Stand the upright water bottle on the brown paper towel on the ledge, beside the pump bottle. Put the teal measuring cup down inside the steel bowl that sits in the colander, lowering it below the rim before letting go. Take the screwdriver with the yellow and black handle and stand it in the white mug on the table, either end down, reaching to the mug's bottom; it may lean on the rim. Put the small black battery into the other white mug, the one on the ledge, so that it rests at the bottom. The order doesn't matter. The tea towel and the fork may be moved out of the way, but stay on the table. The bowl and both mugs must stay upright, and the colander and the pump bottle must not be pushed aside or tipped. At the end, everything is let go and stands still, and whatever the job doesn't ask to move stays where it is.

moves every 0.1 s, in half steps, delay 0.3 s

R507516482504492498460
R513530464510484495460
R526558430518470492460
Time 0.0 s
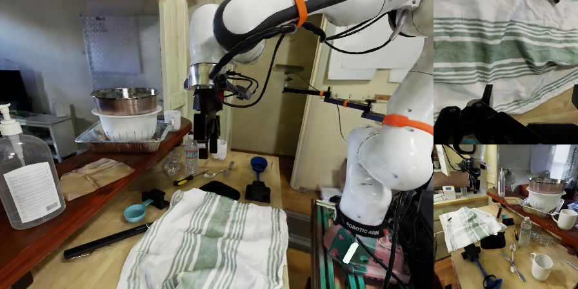C522 R496560370504596473475475407088e610471372

R533580407525460490460
R536594391527454487462
R537602387529452485471
R537602387527452484480
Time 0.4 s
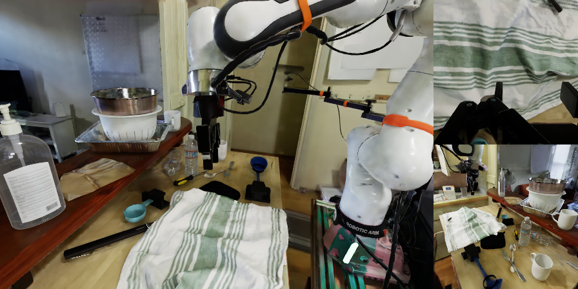C522 R500566362511597479484481403058e608472371

R535602390527452481489
R532602390524452478500
R528600389522452477500
R522598384519452475500
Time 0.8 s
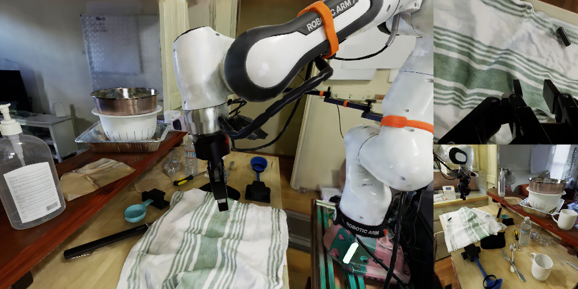C522 R508581344524597497509495401029e601472369

R520598382518454470500
R523598379517456465500
R523598379517456462500
R517596395515464465500
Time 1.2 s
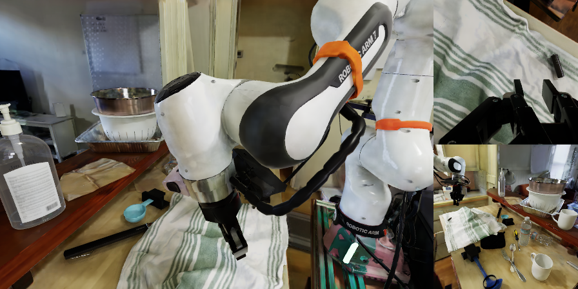C522 R515596327533593515535503406029e586476365

R512594413513470469500
R505584446508482478500
R498574472506490487500
R492544491505498494500
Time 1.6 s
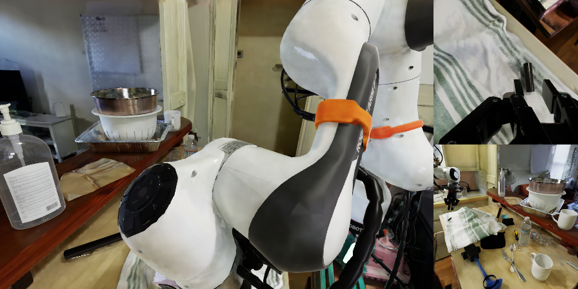C522 R521613310544585530556500417029e565486359

R489518498
R486500498
R484492500
R487492502
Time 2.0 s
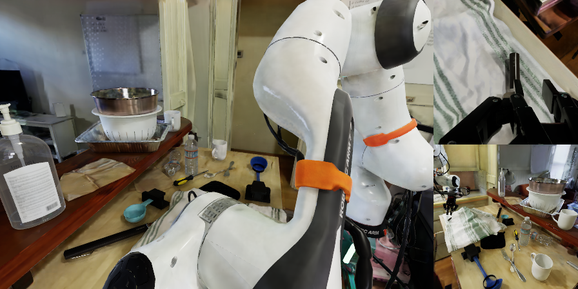C522 R523621307548582532558498419029e557493356

R492494503
R497496503
hold
hold
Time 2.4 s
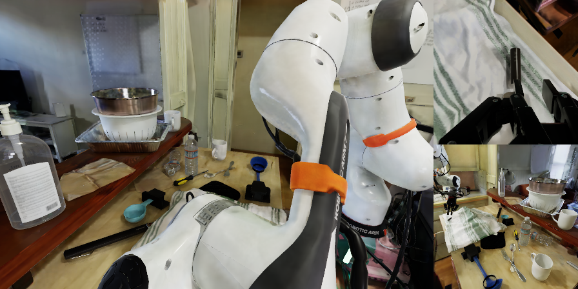C522 R521620307547582532558499418029e556493356

hold
hold
hold
hold
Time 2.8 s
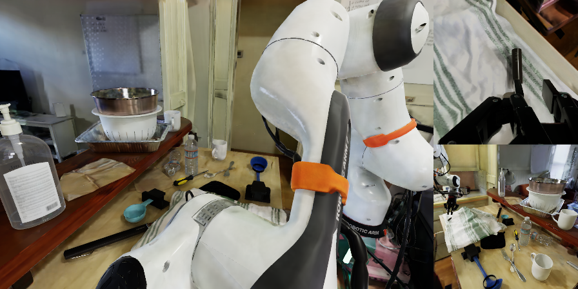C522 R521620307546582533558500418029e556494355

R506504518500498497500
R512508535500496497500
R517526538
R521544537
R519548527496494499500
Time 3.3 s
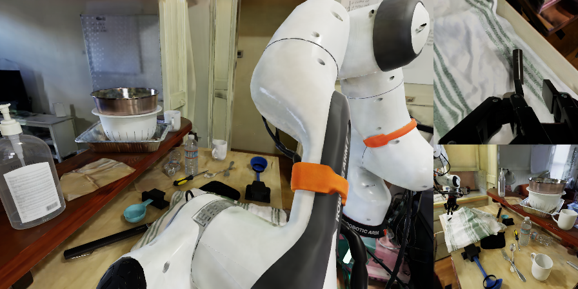C522 R521620309547581534558501418029e556494355

R515552516494496500500
R511538509494496500500
R505526504493496502500
R502514501493498502500
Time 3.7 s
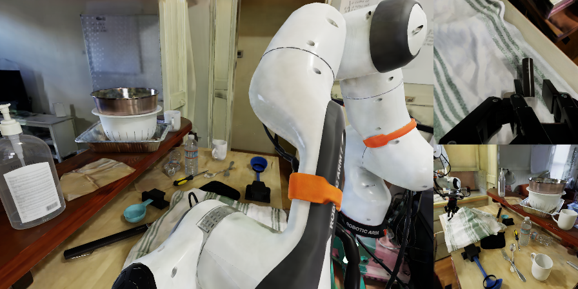C522 R523626313548580536559502419029e555494356

R501510498493498502500
R501508498493498502500
R501508498493498502500
R500508500493498502500
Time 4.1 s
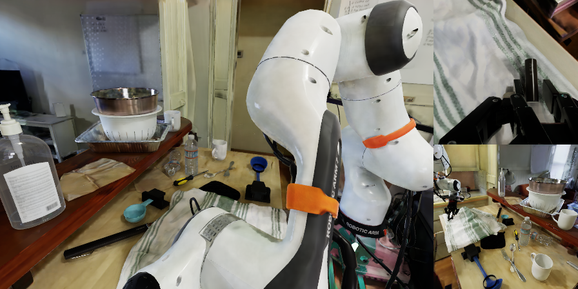C522 R524627313548580537559502419029e554495355

R500506500493498502500
R500506500
R500506500
R500506500
R500506500
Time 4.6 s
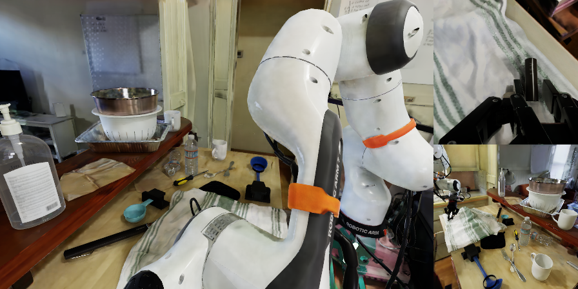C522 R524627313547581536559501420029e555495356

R500506500
R500506500497500500471
R500506500497500500471
R503506500497500500474
R504508498496500499483
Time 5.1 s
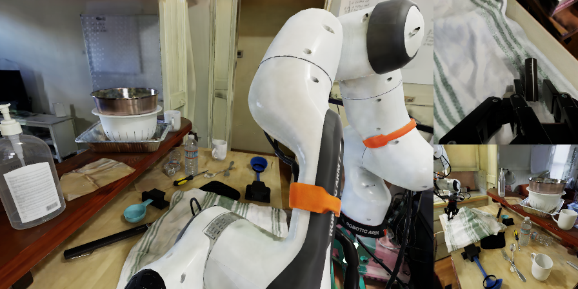C522 R524627313547581536560502420022e555494356

R505506497496500499487
R505506497497500500487
R505506497497500500487
R505506497
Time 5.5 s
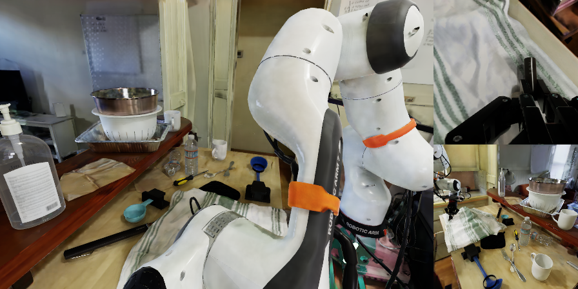C522 R523627314546581536560501420014e555494356

R505506497
R505506497
R505506497
R505506497
R505506497
R505506497
R505506497
R505480497
R505452497
R499410513499504502490
R497368531500506506490
R487362576505512512490
R478372614508516518490
R476396643510520522490
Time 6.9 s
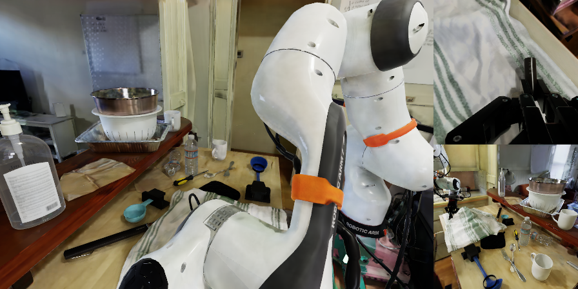C522 R520619315544583535559503419014e561489358

R476416659512522523490
R473428662512522526490
R467436660512520529490
R464438657511520530490
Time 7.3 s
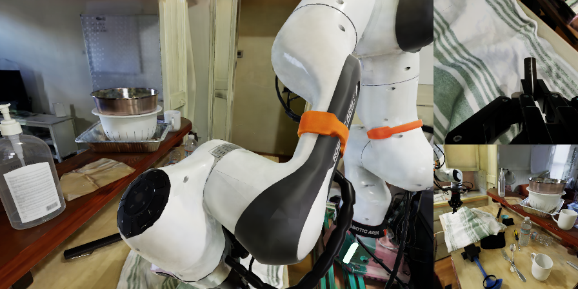C522 R514605334538586535550513414014e573481364

R463436653509520532490
R463436653509520532490
R461436652509522532490
R461436652508522531490
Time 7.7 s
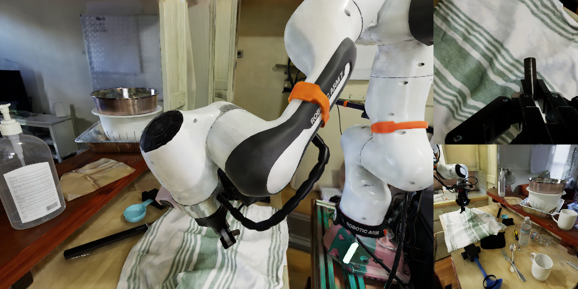C522 R506598357528589535537524410014e584476369

R460438650507522532490
R460438650507522532490
R460440650507522532490
R459440647505522531490
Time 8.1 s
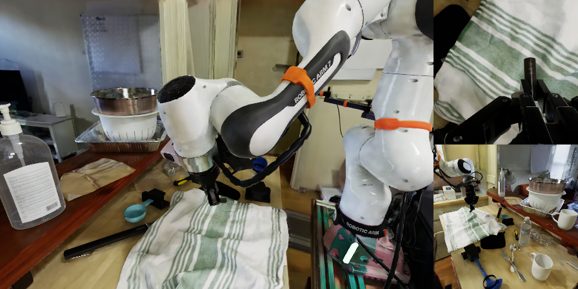C522 R498590380517592535522532408014e592473372

R458440646505522531490
R457440648504522530490
R454440648504524530490
R451440648502524528490
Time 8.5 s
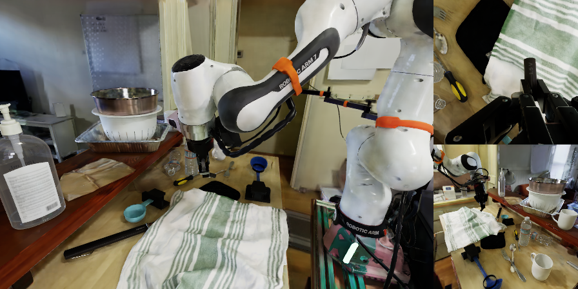C522 R491582403506593536505536407014e597472375

R445438648502524528490
R442438649502524528490
R438442650500524527490
R436446653499522526490
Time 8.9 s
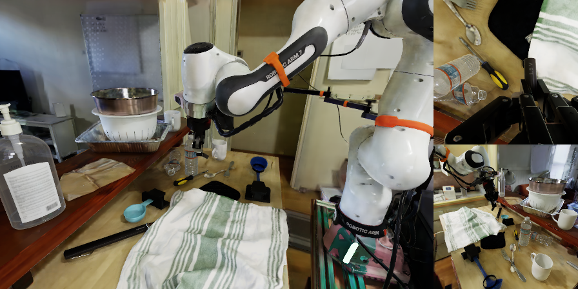C522 R485575422496593536490535407014e598472377

R433450654498522527490
R431454652495524527490
R430454651492524528490
R427454651492524528490
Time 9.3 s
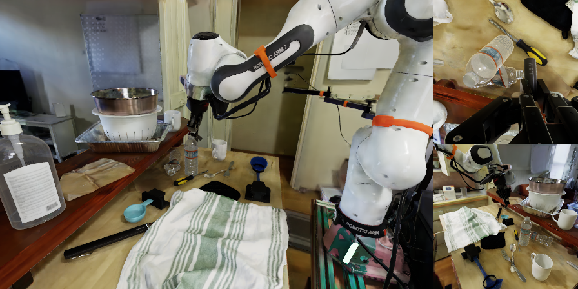C522 R479566445485591538474533410014e595473381

R424454651492522528490
R423454653489522528490
R423454653489522528490
R420454656489522528490
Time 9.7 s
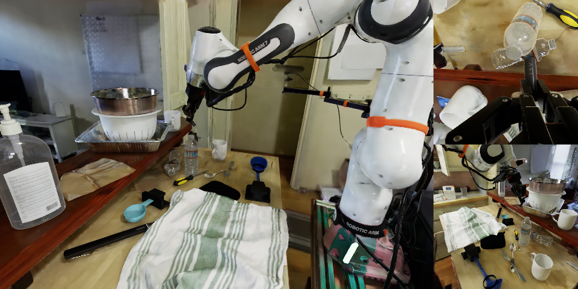C522 R471558467476589538458526413014e589475387

R419454657489520528490
R418460656489520528490
R416464655486518528490
R415488635487514521490
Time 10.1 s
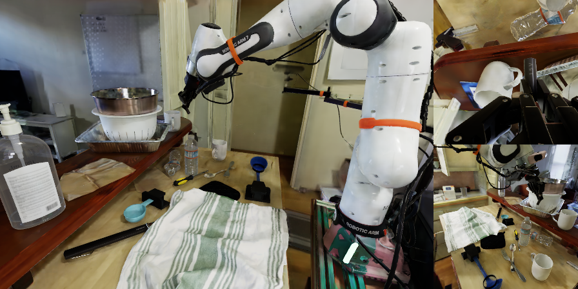C522 R464550489467586538445515418014e580479395

R415512617487510515490
R421536582488506505490
R425550556487502499490
R440538530489498498490
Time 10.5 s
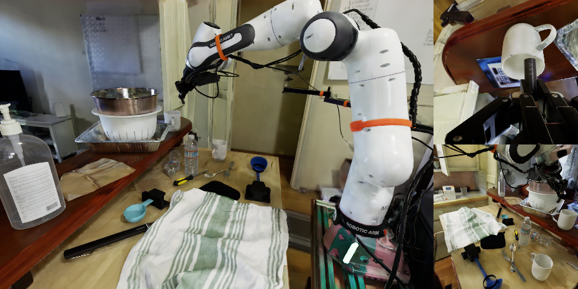C522 R455546512459583539435504424014e569489406

R457522513490498499490
R472508502489498501490
R483502496489498501490
R488502492490498499490
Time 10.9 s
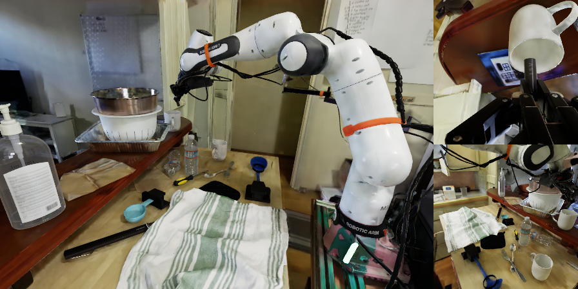C522 R449551518460583538435503424014e563496411

R489504491490498499490
R490506494493498499490
R493504496
R496504499
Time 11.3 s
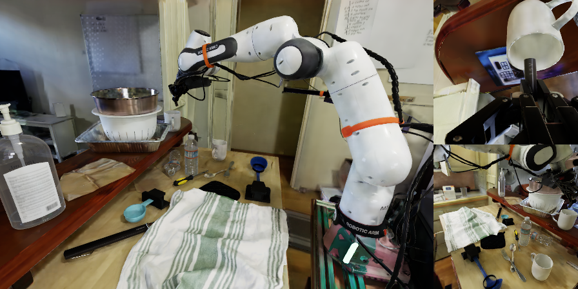C522 R448551518460584536435501424014e561498413

hold
hold
hold
hold
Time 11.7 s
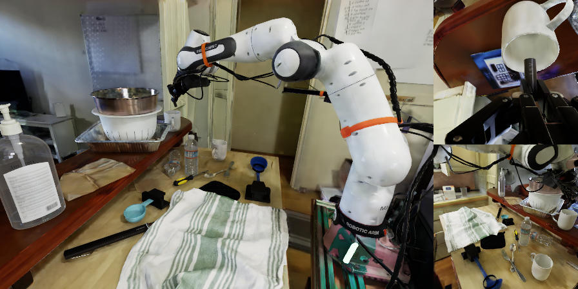C522 R447552518460585534435500424014e561500414

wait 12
R497520500495502496490
R490542502492502491490
R482564506489502488490
R470578513489504488490
R465582520491504489490
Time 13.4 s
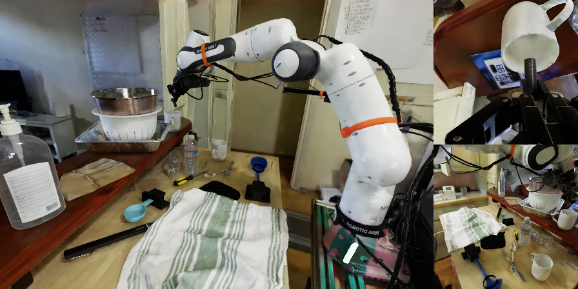C522 R448554516462587532435500424013e559502415

R465580522494504492490
R469570523497506495490
R476562522497506497490
R481548518498506499490
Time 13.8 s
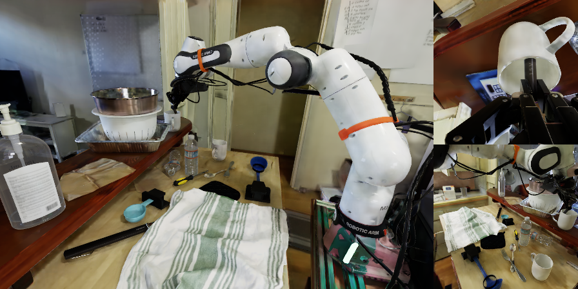C522 R446564516467591527436500423013e557507417

R486538517498506499490
R488524516500506500490
R490514515499506502490
R491508513500506503490
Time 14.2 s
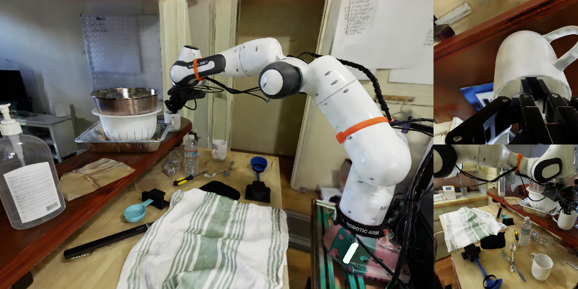C522 R444573517469592526436500423013e554513420

R492504512500506503490
R492504512500506503490
R491504511500506503490
R491506511
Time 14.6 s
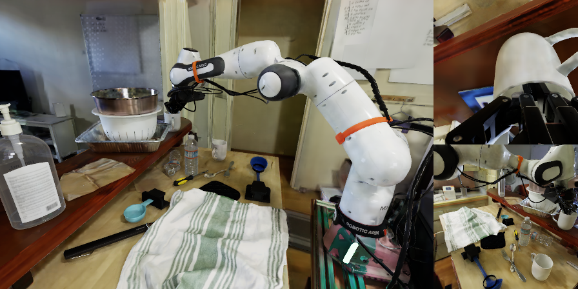C522 R444573518469592526436500423013e553514420

R493506508
R495504506
R499502504
hold
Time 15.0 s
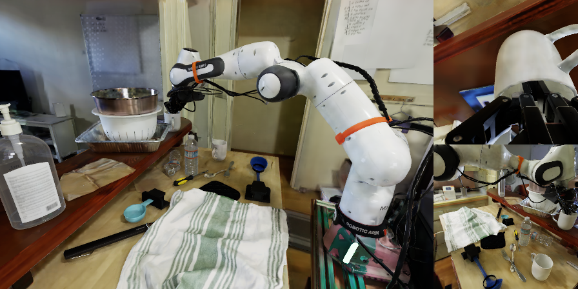C522 R443574519469591526435500424013e553515421

hold
hold
hold
hold
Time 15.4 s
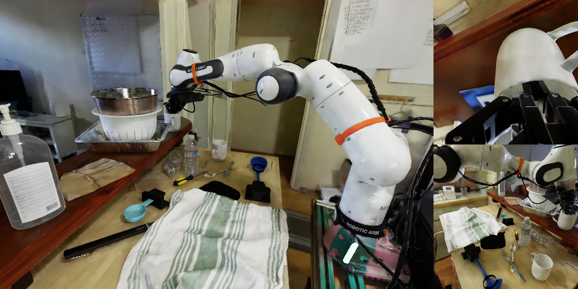C522 R443574519469591527434500425013e552516421

hold
R501500498500500497514
R503500497500500497510
R501500498500500497510
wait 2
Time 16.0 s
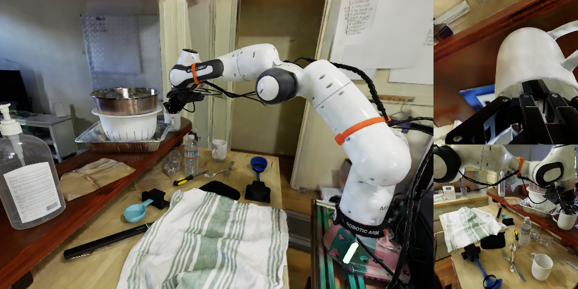C522 R443574519469591527434500425021e552516421

hold
hold
hold
hold
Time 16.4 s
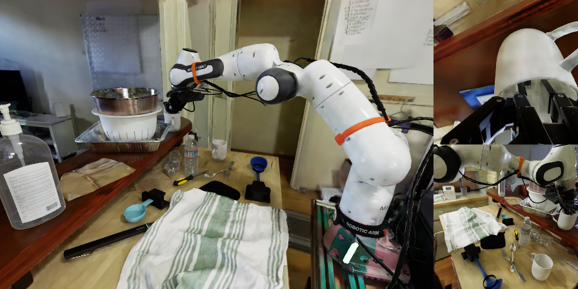C522 R443574519469592526434499425023e552516421

hold
hold
hold
hold
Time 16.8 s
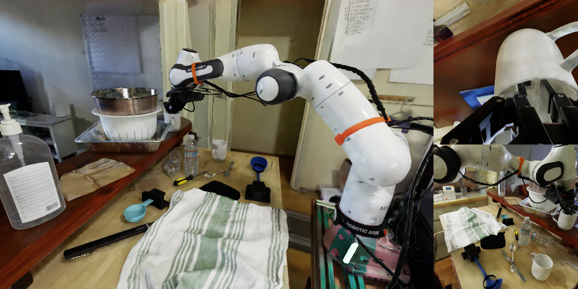C522 R443574519470592526434500425023e552517421

R503476497503500503500
R507454495
R513424488506500508500
R523402480509500511500
R538398462511500512500
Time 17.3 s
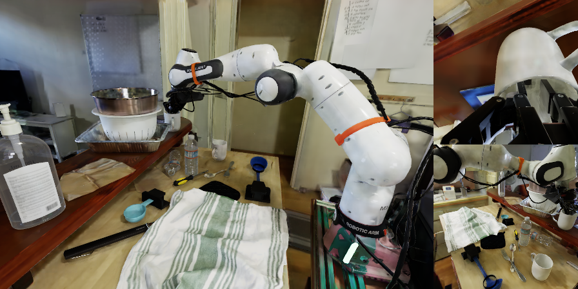C522 R442573519470591527434501425023e552515421

R555406442509498511500
R573450413503496505500
R587490387498496499500
R594530364492494493500
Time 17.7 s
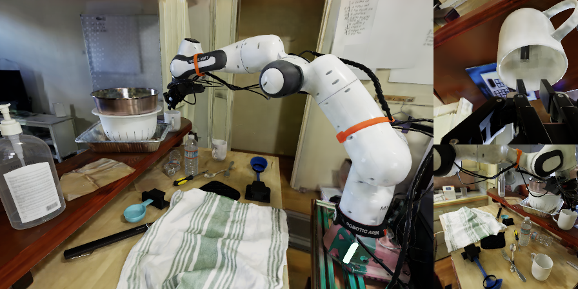C522 R444557517464587533434501425023e557505416

R595552347492492491500
R603554338491492489500
R612550335491492489500
R623540337489492491500
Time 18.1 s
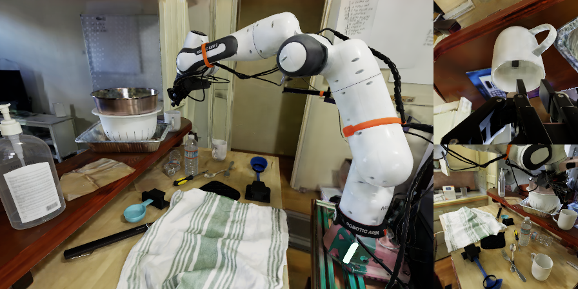C522 R452558505466589530436501423023e564493408

R630530340491492492500
R626532355492492493500
R617538368494492495500
R584550403497492500500
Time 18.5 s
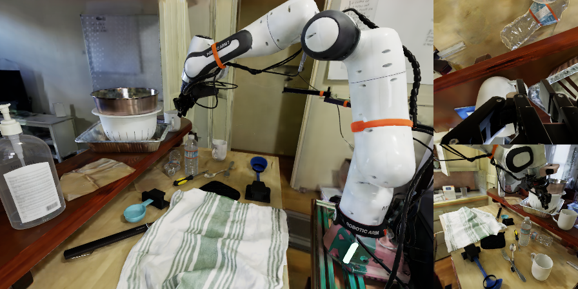C522 R464565486472593524438501421023e575483398

R552560434499494502500
R528546458
R515530471502496504500
R507512477503496505500
